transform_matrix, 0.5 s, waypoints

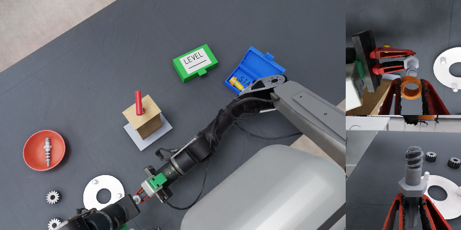R 265 147 124, 3 96 -27, 100 -2 1, 13. L 264 175 206, -1 -32 -95, 12 94 -32, 24. Camera 222 61 919, 21 -17 -96, -63 -77 0
right matrix: -0.008 1.000 0.025 0.265 0.274 -0.022 0.961 0.147 0.962 0.015 -0.274 0.124; gripper: 0.013
left matrix: -0.993 0.122 -0.006 0.264 0.117 0.941 -0.319 0.175 -0.034 -0.317 -0.948 0.206; gripper: 0.024

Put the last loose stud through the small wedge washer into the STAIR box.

right gripper: 0.000
left matrix: -0.991 0.122 -0.047 0.267 0.130 0.952 -0.276 0.169 0.011 -0.280 -0.960 0.195; gripper: 0.011
